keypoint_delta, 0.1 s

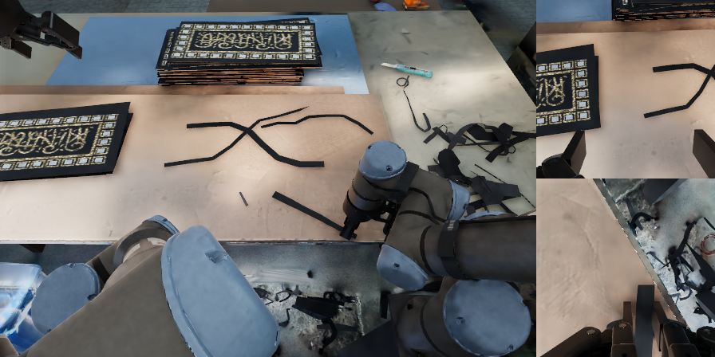R 206 749 349, 0 100 0, -52 0 -86, 19. L -388 324 500, 2 87 50, 100 0 -3, 88. Camera 762, -1 82 57, 100 1 0

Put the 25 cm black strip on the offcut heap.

R501499500491499483510499515
